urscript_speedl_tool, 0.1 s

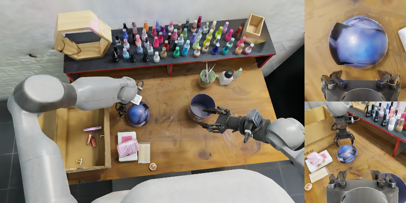R 202 821 227, -66 67 35, 51 6 86, 61. L -140 1047 331, -8 100 3, -37 0 -93, 89. Camera 1070, 0 94 34, 100 0 0

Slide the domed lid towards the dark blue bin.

speedl(in_tool([0.000, 0.000, 0.000, 0.00, 0.00, 0.00]), a=5) # right
rq_move(77) # right
speedl(in_tool([0.037, -0.002, 0.007, 0.02, 0.21, 0.01]), a=5) # left
rq_move(52) # left
